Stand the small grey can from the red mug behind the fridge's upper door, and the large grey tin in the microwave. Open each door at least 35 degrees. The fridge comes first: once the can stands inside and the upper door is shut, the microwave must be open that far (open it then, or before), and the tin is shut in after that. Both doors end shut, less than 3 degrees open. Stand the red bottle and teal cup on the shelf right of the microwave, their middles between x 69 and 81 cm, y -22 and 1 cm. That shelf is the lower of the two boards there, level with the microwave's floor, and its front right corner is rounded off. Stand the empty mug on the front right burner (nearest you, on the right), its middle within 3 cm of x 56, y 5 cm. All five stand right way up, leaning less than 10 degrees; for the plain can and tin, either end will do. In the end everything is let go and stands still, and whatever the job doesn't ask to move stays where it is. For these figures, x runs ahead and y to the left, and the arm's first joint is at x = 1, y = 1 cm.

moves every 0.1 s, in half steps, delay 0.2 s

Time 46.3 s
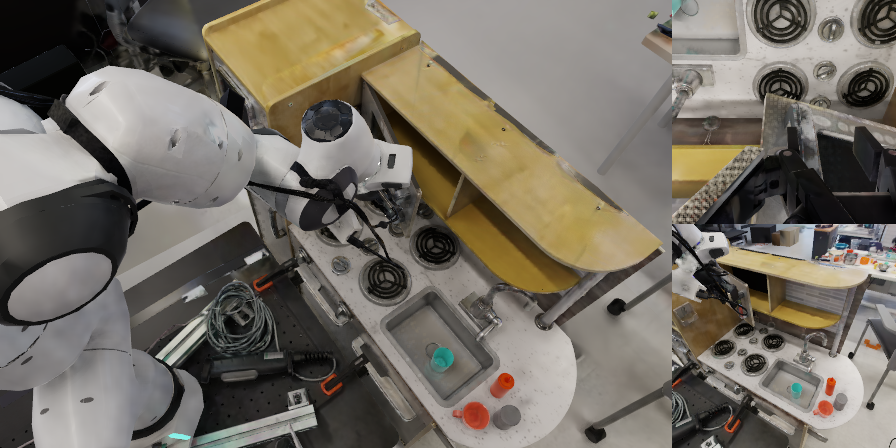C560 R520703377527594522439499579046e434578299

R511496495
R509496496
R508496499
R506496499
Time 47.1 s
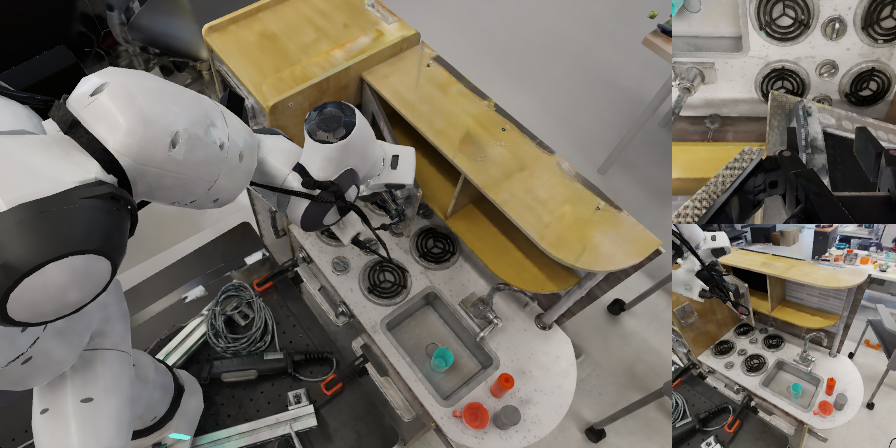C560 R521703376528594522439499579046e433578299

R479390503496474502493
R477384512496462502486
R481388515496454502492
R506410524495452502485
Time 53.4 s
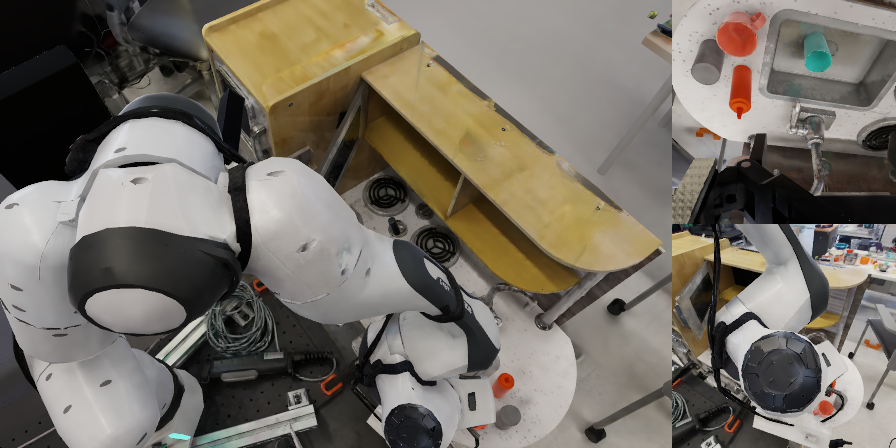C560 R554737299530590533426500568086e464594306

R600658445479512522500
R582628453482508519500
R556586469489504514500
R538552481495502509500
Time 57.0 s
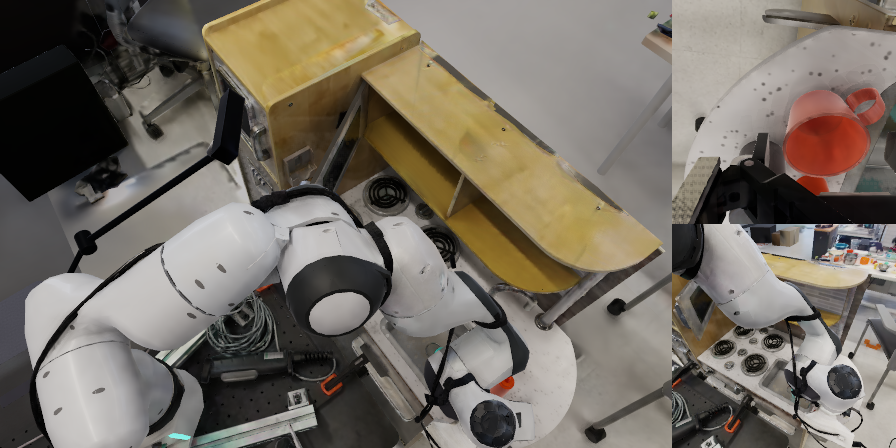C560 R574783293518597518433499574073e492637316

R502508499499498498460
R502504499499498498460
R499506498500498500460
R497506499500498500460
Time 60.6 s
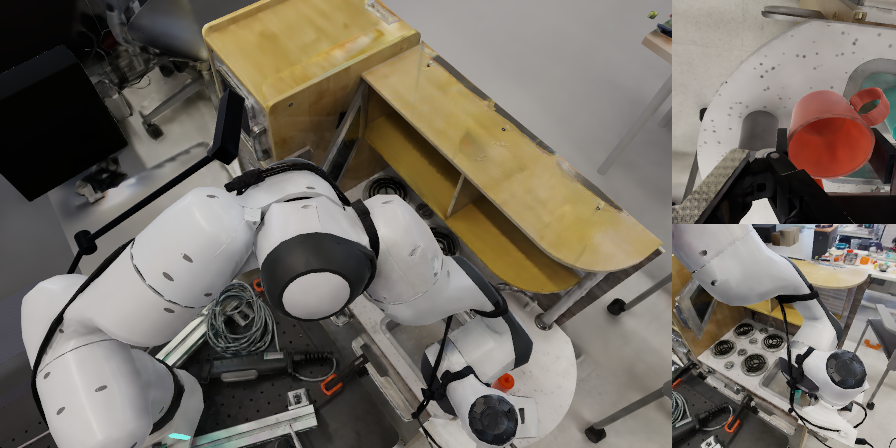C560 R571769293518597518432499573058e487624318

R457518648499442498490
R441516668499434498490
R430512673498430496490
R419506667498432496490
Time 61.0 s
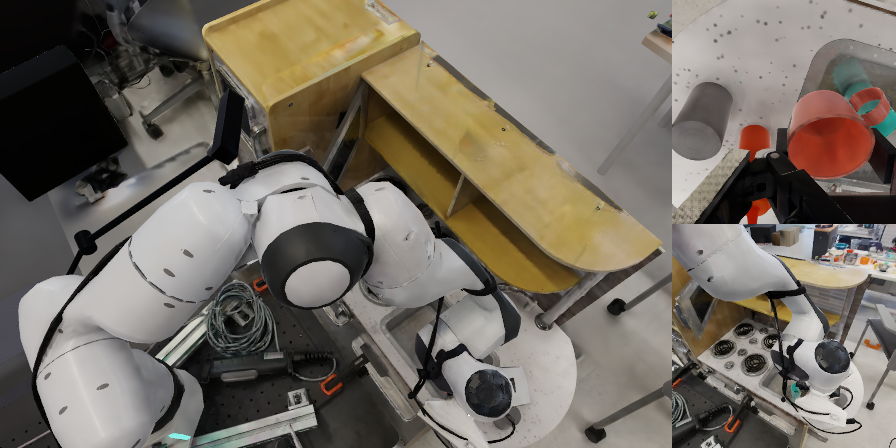C560 R567772312513596523417498556058e484625322

R411500660498434496490
R404490652498440496490e456464533
R397482648498444495490e452458530
R391472643499450494490
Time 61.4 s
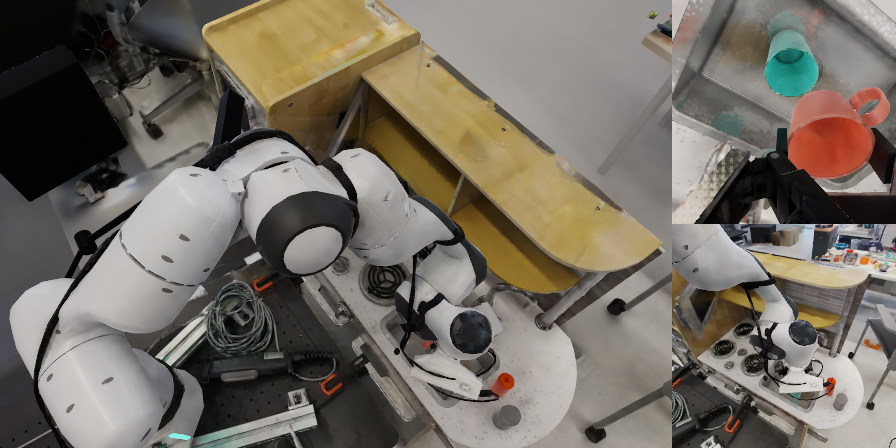C560 R555775339504596526403497526058e479624331

R384466637499452494490
R379464626499458494490
R379466617498462495490
R405492582498472495490
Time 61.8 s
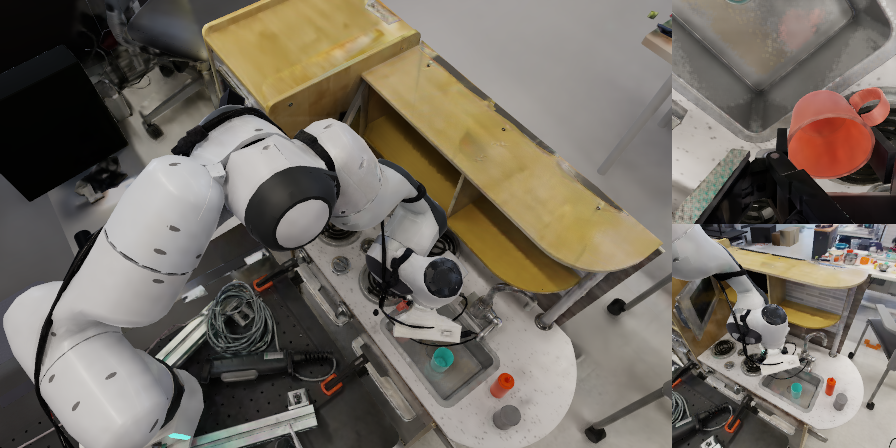C560 R539774363498596527400498503058e472622337

R432518548498480495490
R464534514498488495490
R488542492500494496490e523526497
R502534486500496496490e524522494
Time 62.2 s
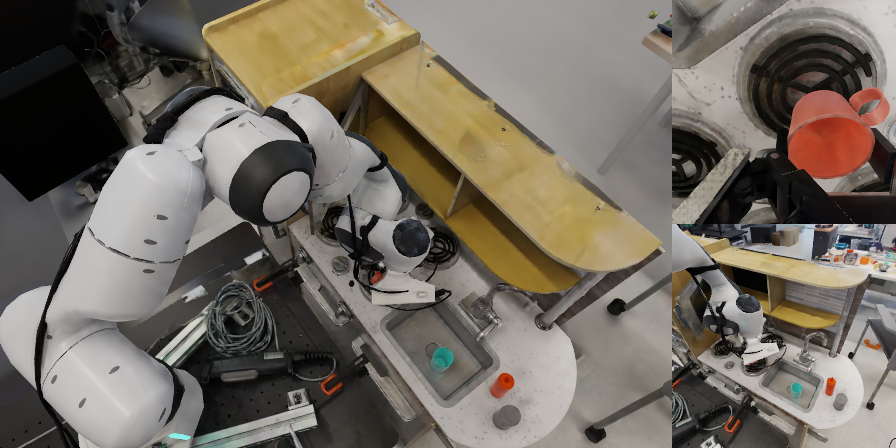C560 R526775376495597526400498491058e466620342

R509520491502498495490
R513508499504500494490
R512502501503500492490
R507504501501500493524
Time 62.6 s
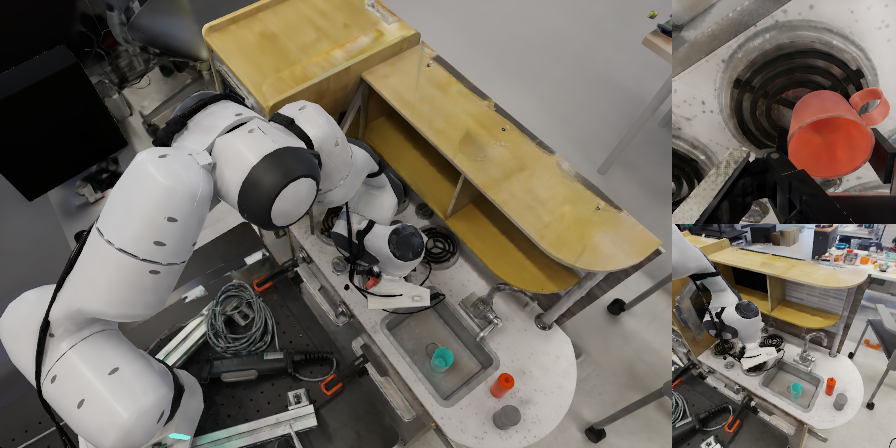C560 R525779375495597525401497490058e468622342

R507504501502498495524
R505504502502498495524
R504502500501498497517
R504502498501500497507
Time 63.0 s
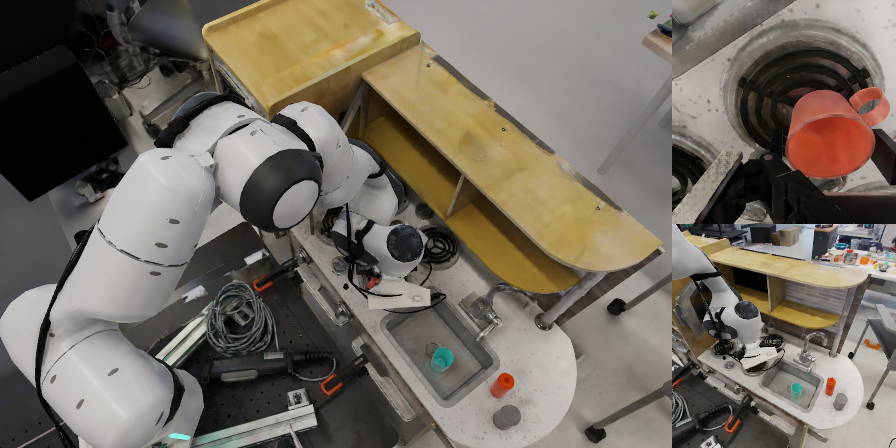C560 R526779375497597525401499490074e468623342

hold
hold
hold
hold
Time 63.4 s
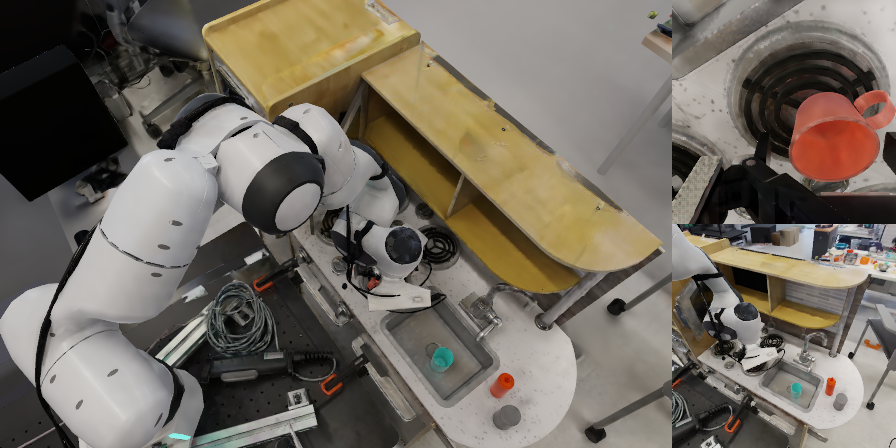C560 R526780375498597526401500490081e469623341

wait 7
R500472496
R500444489
R506410473501504502500
R509380457501506502500
R526374416504520505500
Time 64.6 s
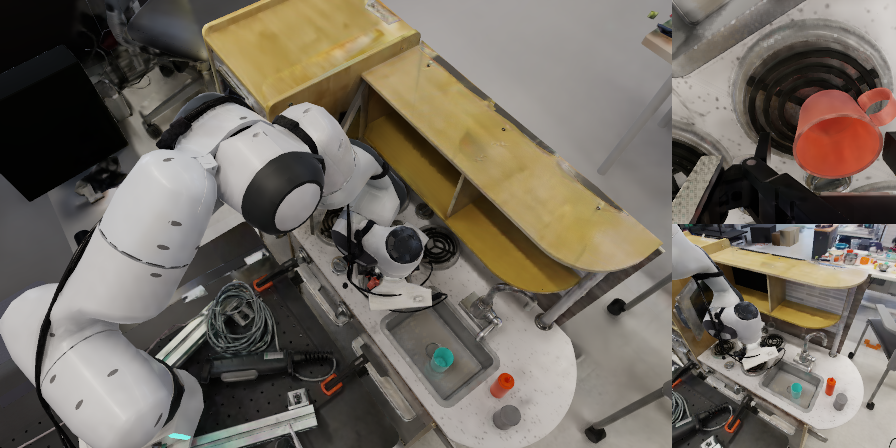C560 R528777374499596526401502490081e468620340

R539378386508532508500
R551398359515540509493
R561416346520544511493
R568436343526546508493
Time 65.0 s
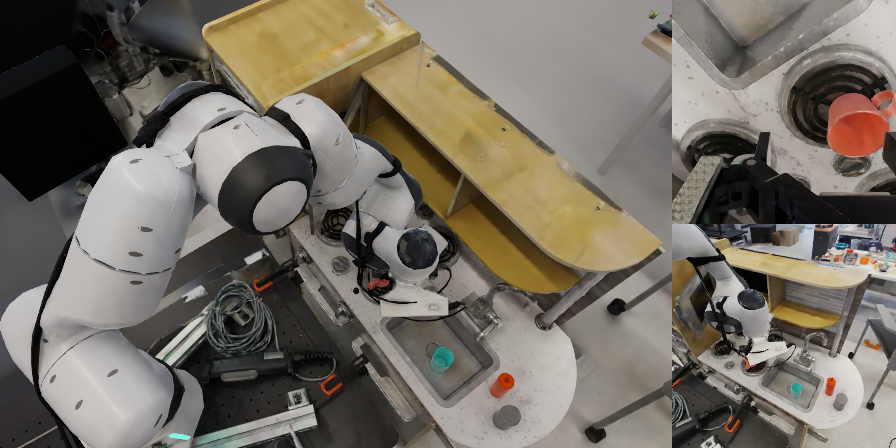C560 R538762360506596527400505502080e468611332

R574450347528544505500
R577468352533542501500e547484398
R582480359533540496500e550500401
R589496364536536493500
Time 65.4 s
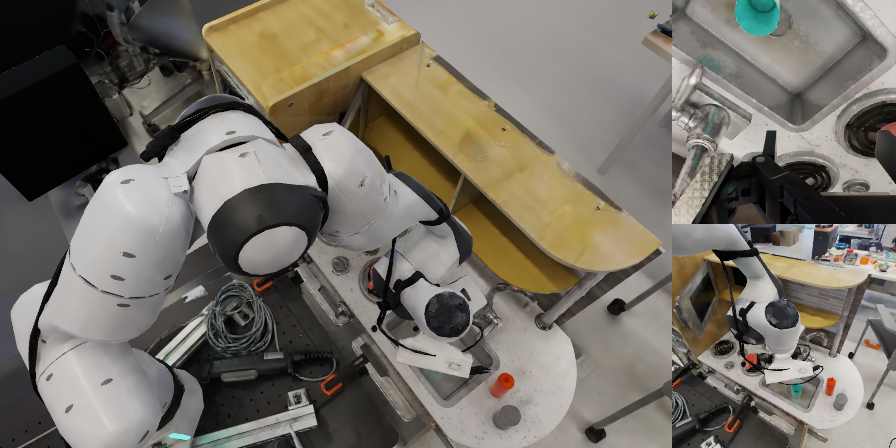C560 R552756334512593535404502528073e474607319

R599508368536536488500
R604528370536534486500
R607546371535532485500
R605558377534528483500
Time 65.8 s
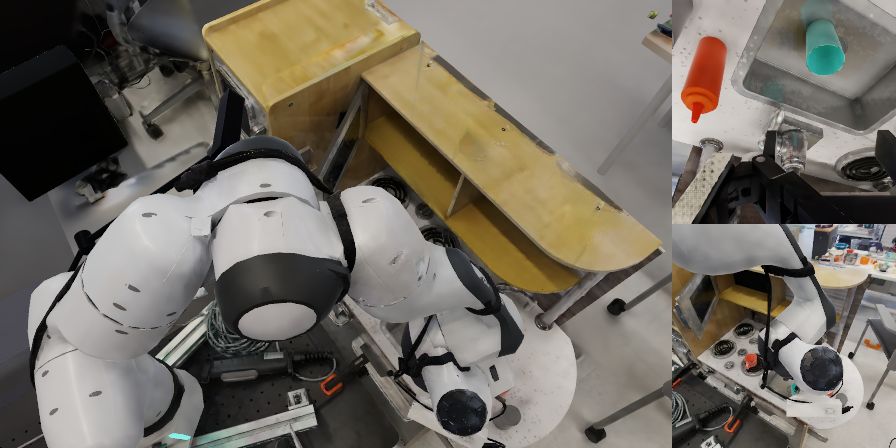C560 R566755310527585545412502548073e482610304

R603566382533526481500
R587558409526520484500
R571548433520514487500
R547528473514506492500
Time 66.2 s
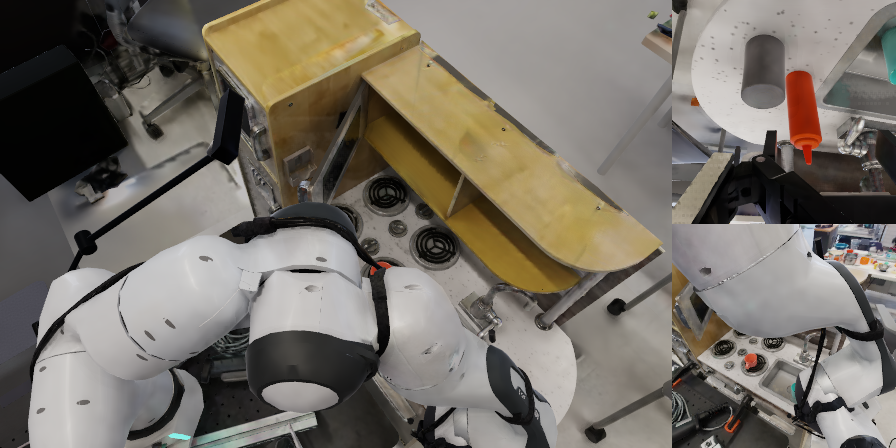C560 R579763289542575552422501563073e491620292

R531512501508500494500
R518500516505496498500
R511494519505496498500
R505494515
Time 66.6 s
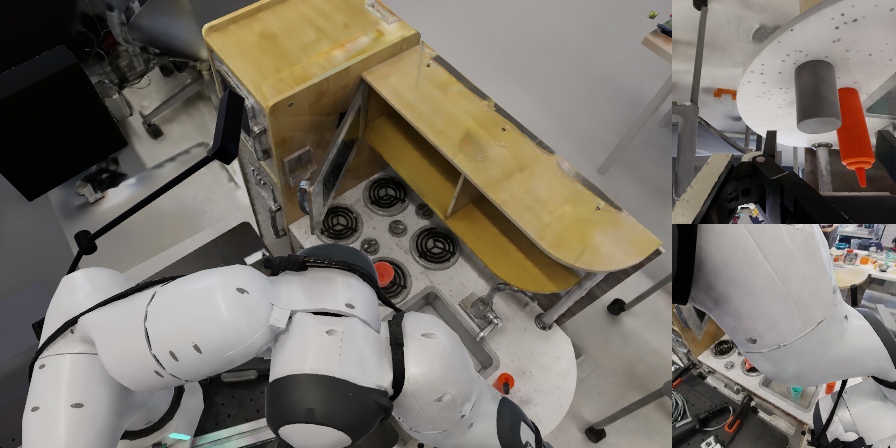C560 R585767284547571553424501566073e495628287

R500496511
R499498507
R499498503
hold
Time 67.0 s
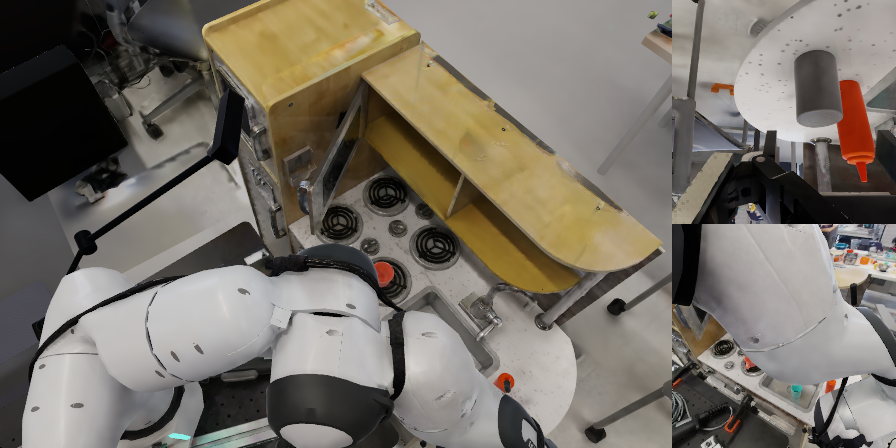C560 R585767286547570555424500565073e495628287

hold
hold
hold
hold
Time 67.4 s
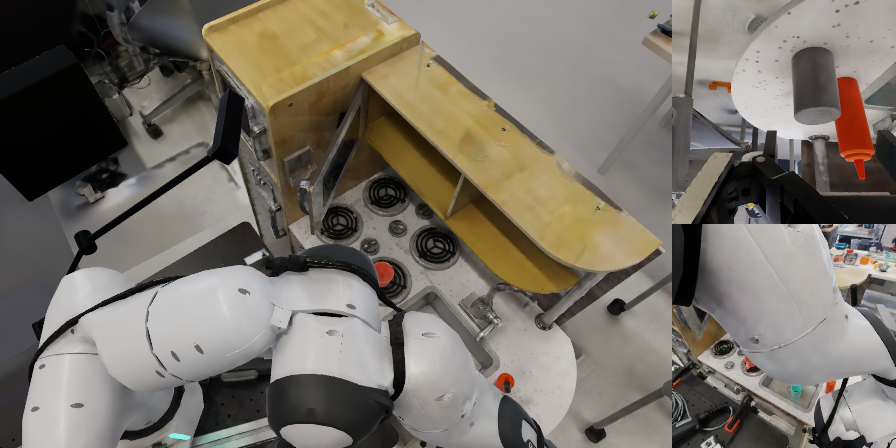C560 R585766286547569555424500565073e495628287

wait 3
R508526514
R519550522
R529574535
R537590545
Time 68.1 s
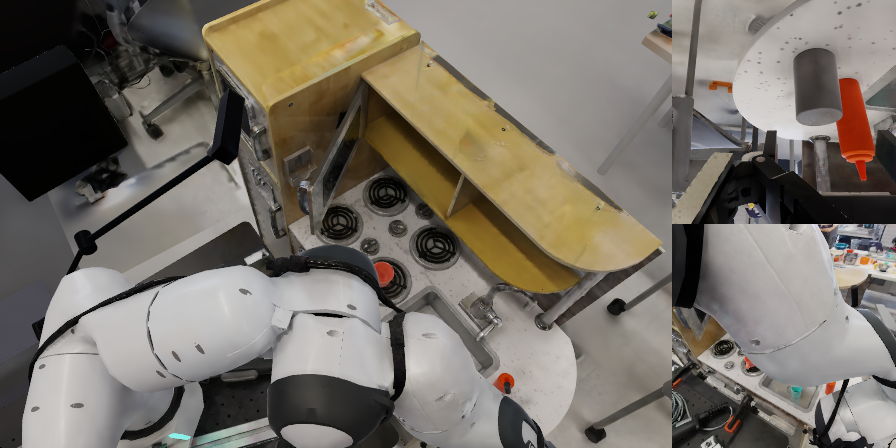C560 R586768286546569555423500564073e496631287

R540586541
R540578535
R532552518496506502500
R525528507496506502500
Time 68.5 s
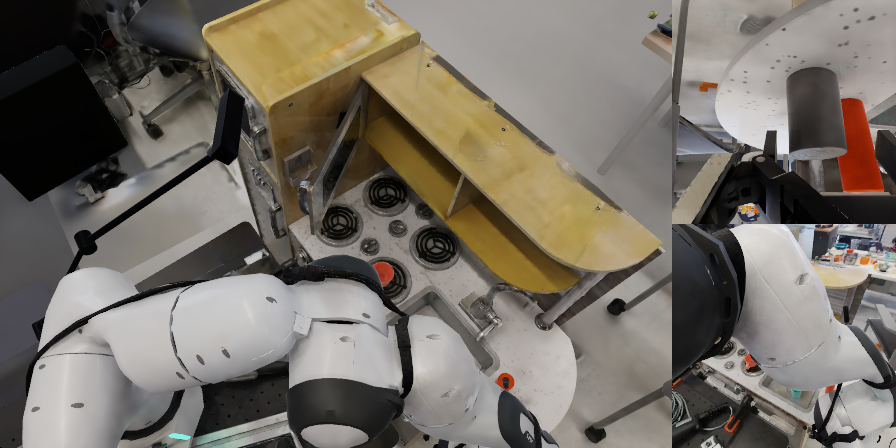C560 R589779293545568557422499562073e498640289

R519512498496508502500
R515502495496508502500
R511500495496508502460
R506502495498508501460
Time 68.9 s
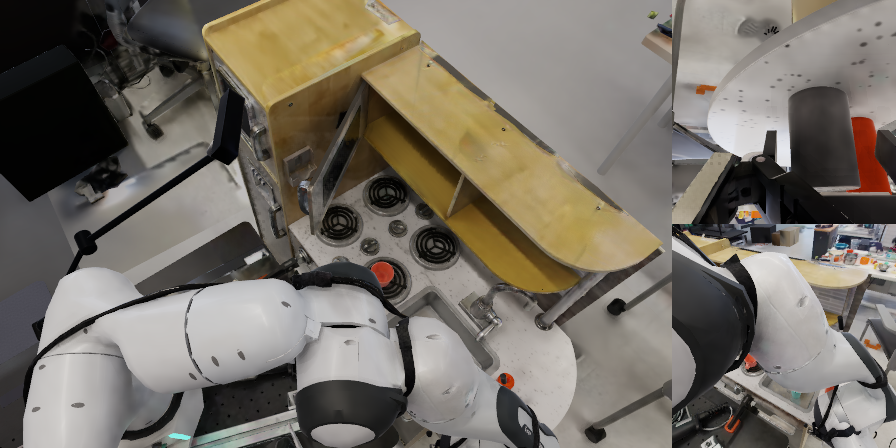C560 R591783294545569557421500562073e499645290

R504502498498506501460
R501502502498504501460
R501500502500502500460
R500500500500500500460
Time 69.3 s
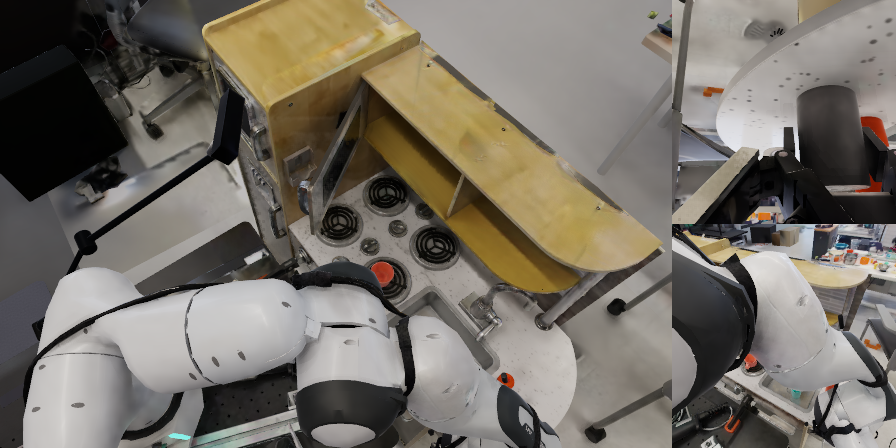C560 R592783294546570555423500564040e499645290

R500500500500500500463
R499500498500500500463
R499500498500500500463
R499500498
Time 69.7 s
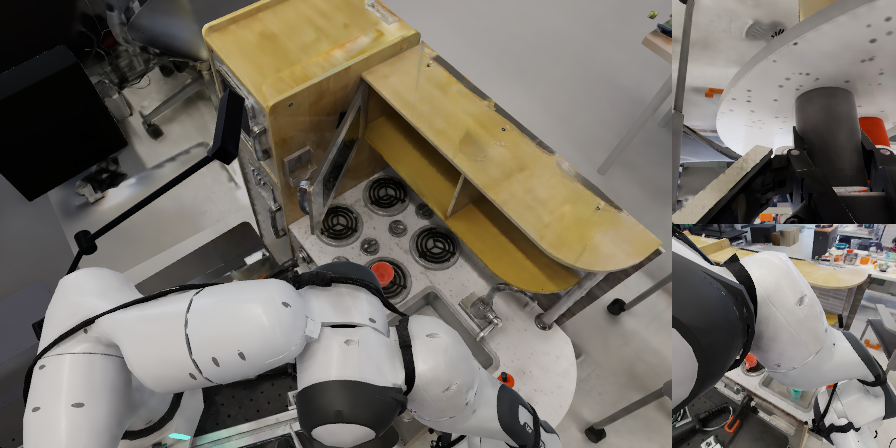C560 R593783294546570555424500564037e499644290

R499500498
R499500498
R499500498
R496476495
R491450491
R483422481
R473396475
R465394476
R459402481
R460428494502496505490
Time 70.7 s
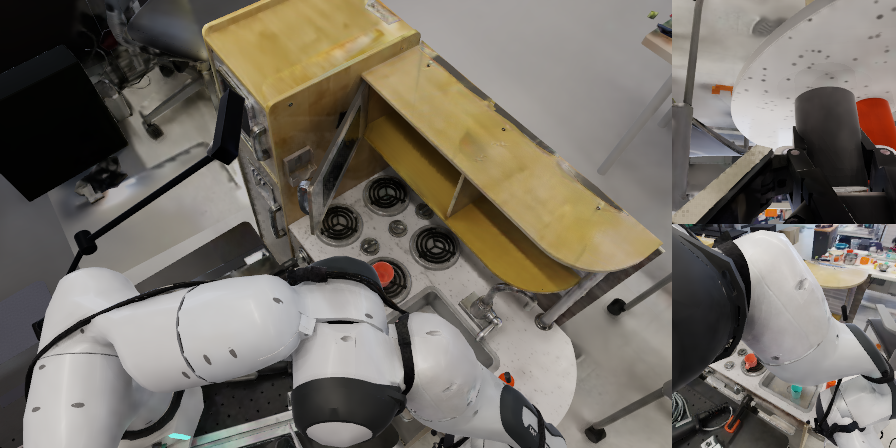C560 R593774290548570553425502566037e498639289

R464454503504494505490
R468474508504494505490
R472484510503494503490
R476486511503494503490
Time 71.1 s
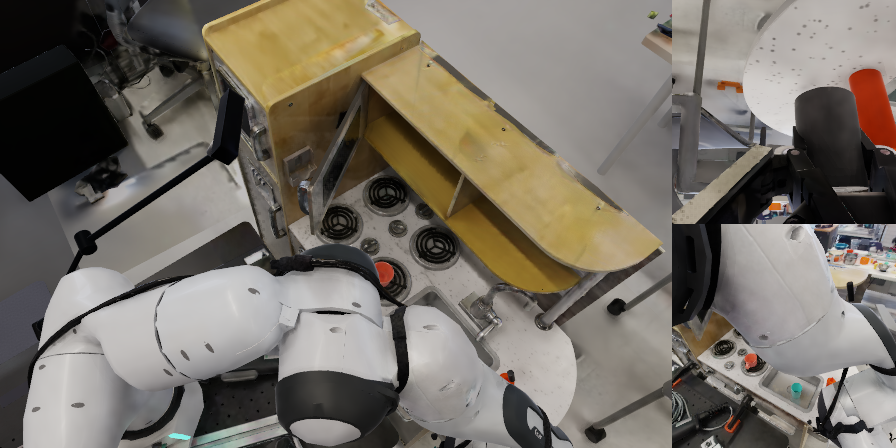C560 R591767288548570553425502567037e496631289

R481484511503494503490
R484482509503494501490
R489484505
R495490502
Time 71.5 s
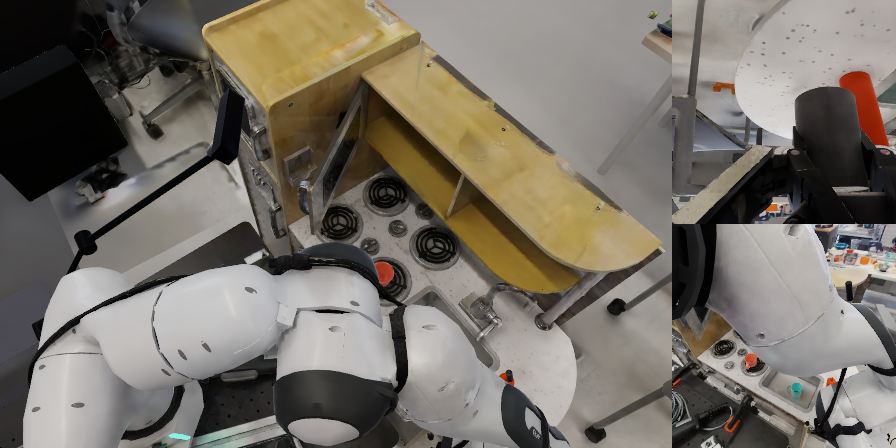C560 R589767289547570554424500565037e496630289

R497496499
hold
R500504500
R502504499
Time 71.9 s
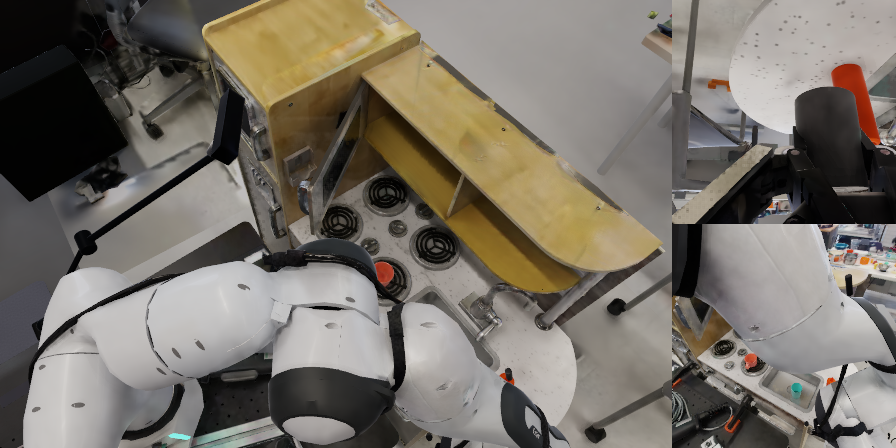C560 R588765289546570555424500564037e495628289

R503504501
R504504498
R504504498
R504504498
R504504498
R504504498
R491486519500498500490
R480470539
R458438573500492500490
R440410601500490500490
R426386618500490500490
R415374623497490499490
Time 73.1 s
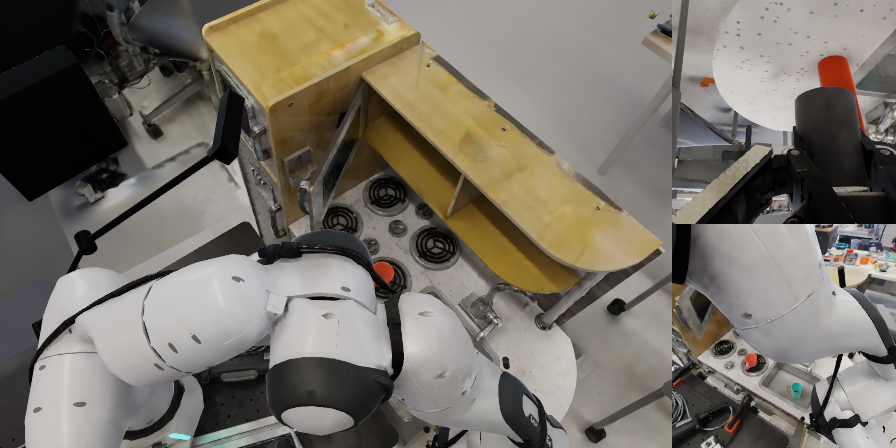C560 R585761297544569557421499562037e492623292

R408374624497492499490
R404378624496492500490
R402386624497494499490
R405392625
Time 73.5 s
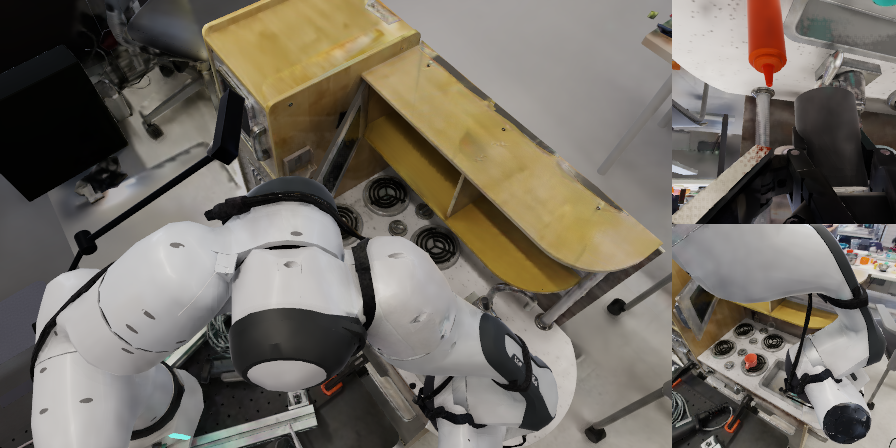C560 R576745317540569560417499556037e482608299

R408402628
R409410630
R413420635
R414426637497506499490
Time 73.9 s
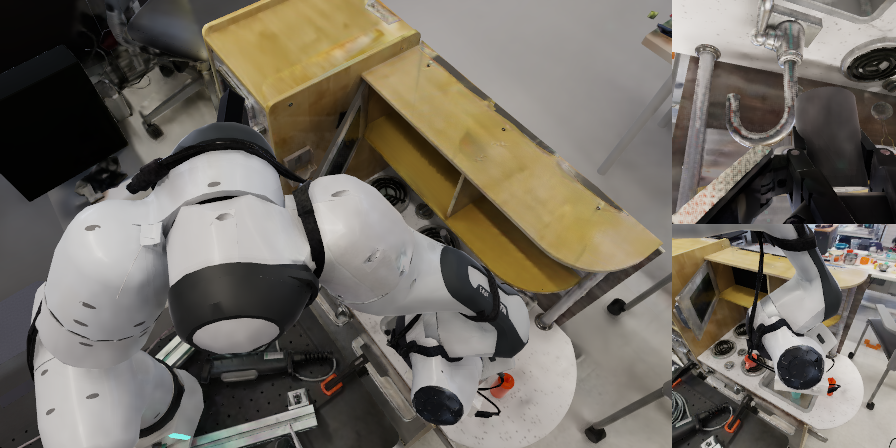C560 R564732339538569562415499553037e470596304

R419436639496508500490
R422444640496510500490
R425452643497512499490
R428460644497514499490
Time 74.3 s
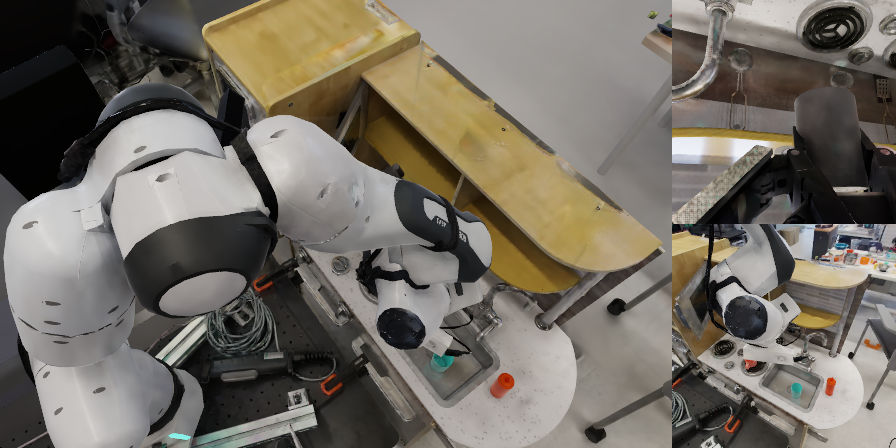C560 R552723362539569561416498555037e460590309

R436464642497512497490
R444468645494512496490
R474478638494510496490
R502492633492508497490e491542587
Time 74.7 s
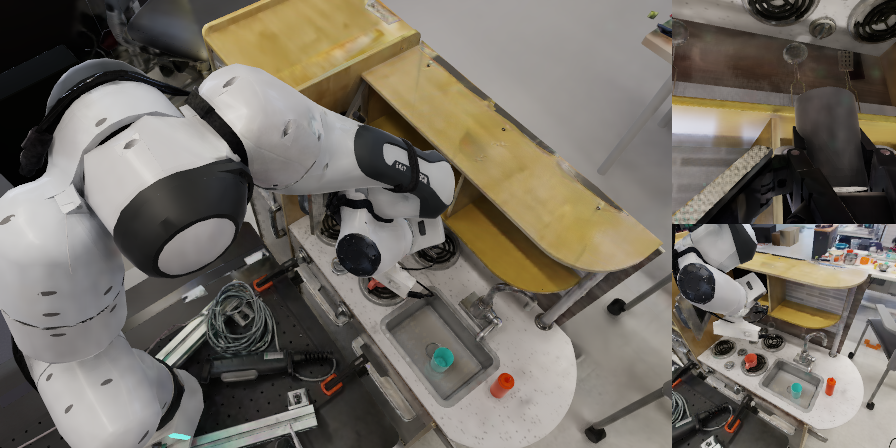C560 R540717386542569560420497560037e453589316

R540512614492506497490e513558593
R565530598492506497490
R578540588493506499490
R586544580491506500490
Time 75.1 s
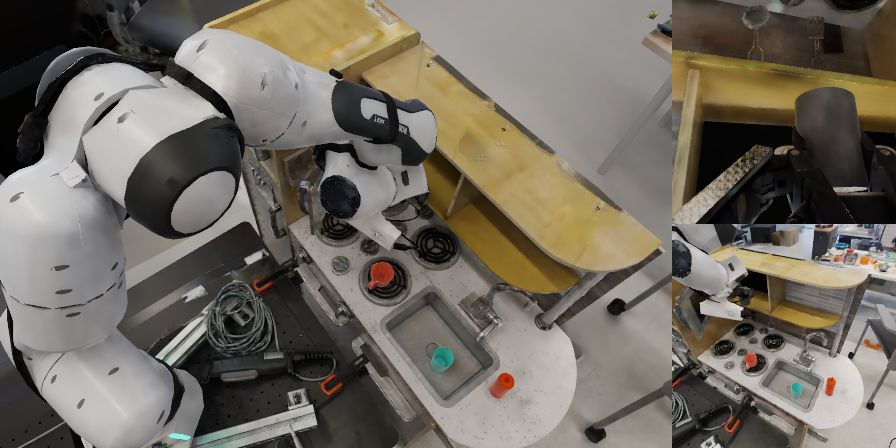C560 R539713405543568559421498561037e452593325

R570548559492504501490
R551552541494504501490
R533542520495504502490
R520530506495506502490
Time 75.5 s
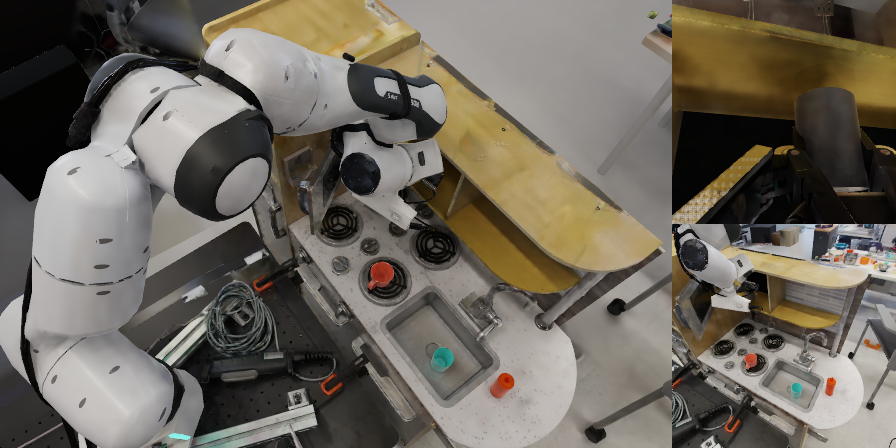C560 R548718416544568558421499561037e456601333

R516516502496504502490e509518511
R511506500
R508504499496504502529
R506506499496504500529
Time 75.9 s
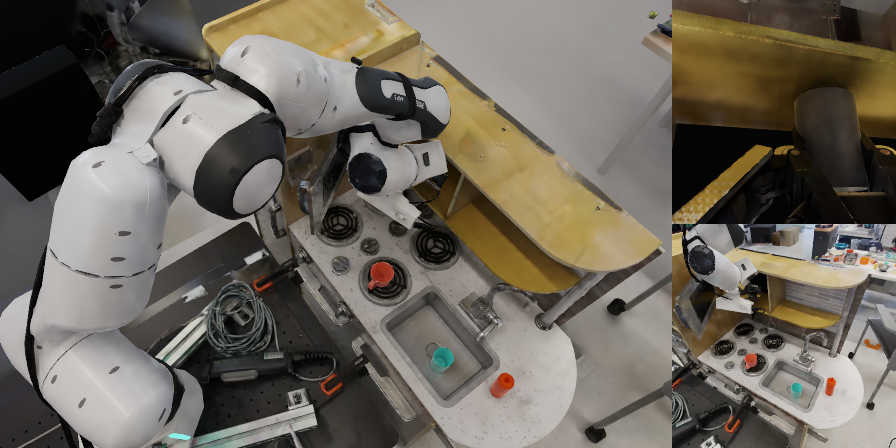C560 R550721416544569558421499562037e458605335

R504508498496502500529
R500508500498502501521
R498508501498500501512
R498504501
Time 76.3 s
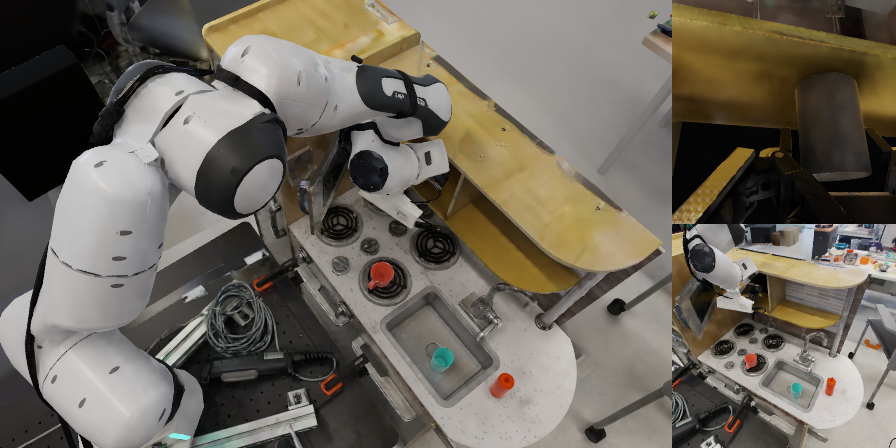C560 R551721416545569556422500563063e459606336

hold
hold
hold
hold
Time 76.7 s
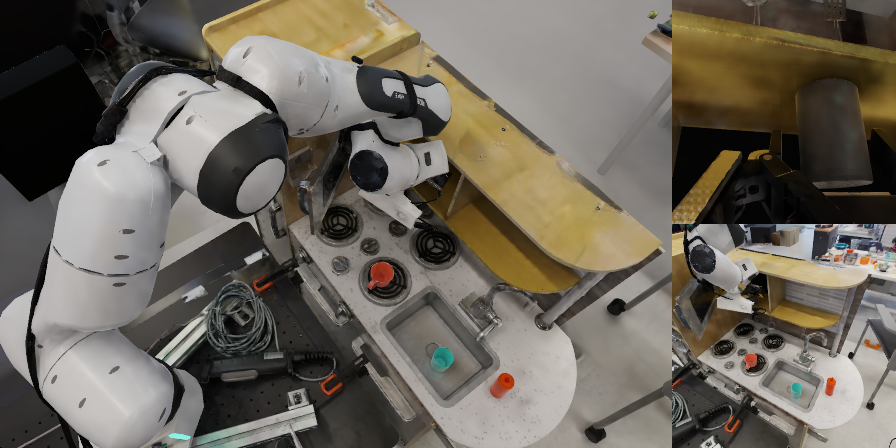C560 R551721416545570556422500563066e459606336

hold
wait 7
R480498474
R461498452
R432474416
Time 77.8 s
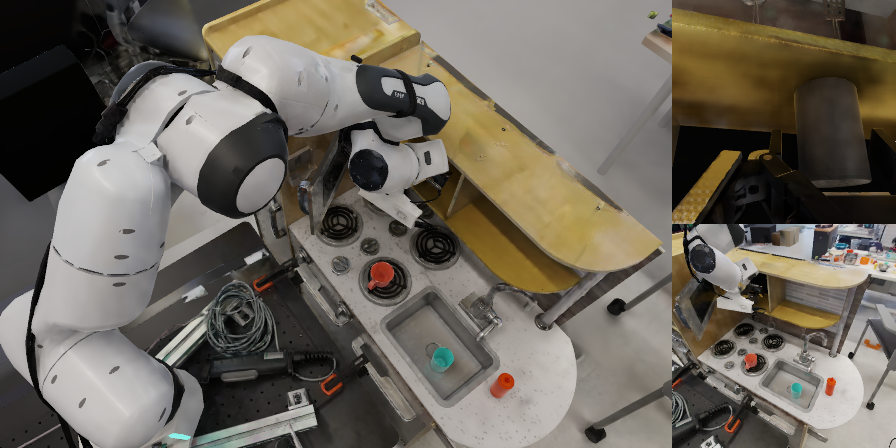C560 R550722416545570556422500563066e458605336

R409442394504494498500
R402400408508472494492
R401368426514452492492e420376360
R408356447516436493486
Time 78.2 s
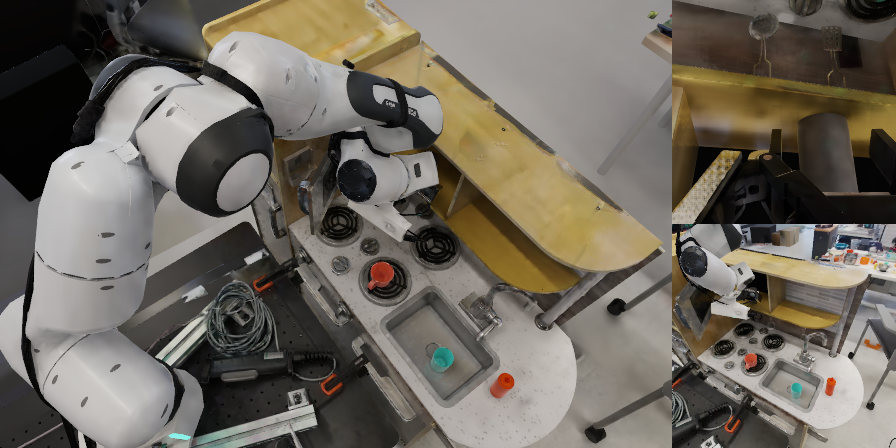C560 R542720405543572554421501561064e453598330

R408358460518430496493
R392360469516428502485
R379364475513428505491
R353366480501438506482
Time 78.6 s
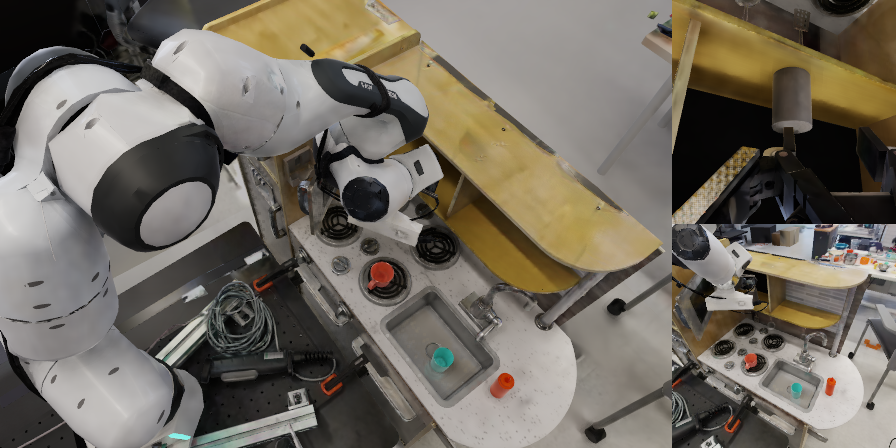C560 R533701400525568569405503532049e444585313

R335368484492448508490
R317378492483460505482
R304390497478470505490
R302448512476474504484
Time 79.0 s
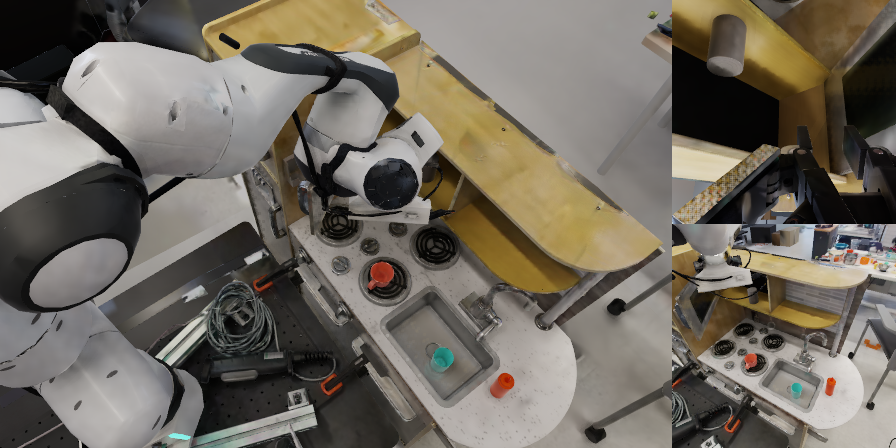C560 R515682400503572570400502503028e432578298

R306504521473476503492
R359572517479480503493
R413618512484486503500
R501616487490500502500
